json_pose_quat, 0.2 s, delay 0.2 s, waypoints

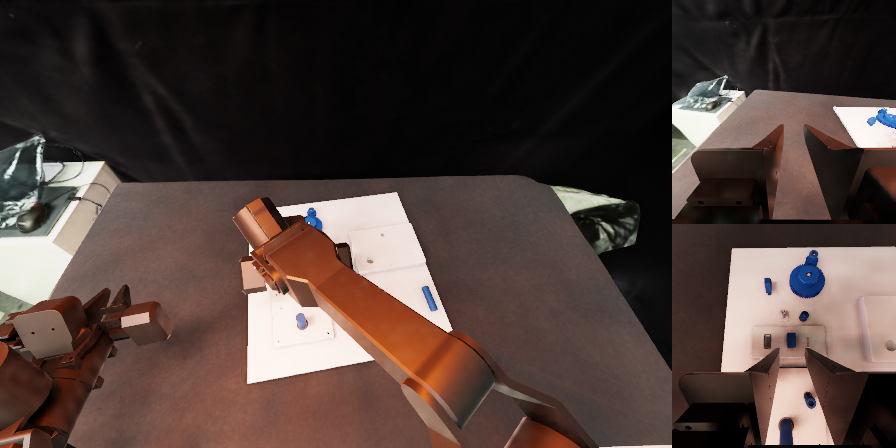R 421 39 62, 48 7 -88, 15 -99 0, 29. L 340 313 138, 93 18 -31, 19 -98 0, 23. Camera 164 -24 556, 59 -2 -81, -2 -100 1
{"right": {"position": [0.421, 0.039, 0.062], "rotation": [0.018, -0.966, -0.071, -0.249], "gripper": 0.029}, "left": {"position": [0.340, 0.313, 0.138], "rotation": [0.056, -0.805, -0.074, -0.586], "gripper": 0.023}}

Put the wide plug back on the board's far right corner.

{"right": {"position": [0.425, 0.040, 0.055], "rotation": [0.019, -0.966, -0.069, -0.249]}, "left": {"position": [0.340, 0.314, 0.137], "rotation": [0.056, -0.804, -0.075, -0.588]}}
